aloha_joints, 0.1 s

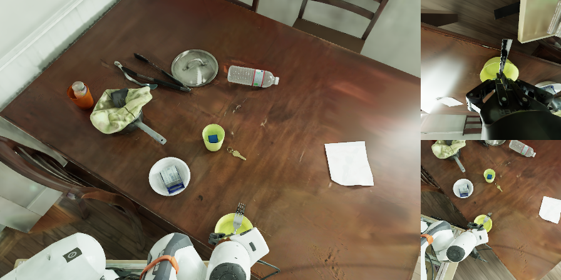R joints 37 -31 -131 -159 -42 182 -40, 378 149 65, 10 38 -92, -97 26 0, 8. Camera 317 -4 1011, -1 45 -89, 100 1 -1
[0.642, -0.533, -2.283, -2.768, -0.737, 3.175, -0.698, 0.10]

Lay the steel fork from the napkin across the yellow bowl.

[0.662, -0.542, -2.289, -2.760, -0.743, 3.193, -0.685, 0.00]
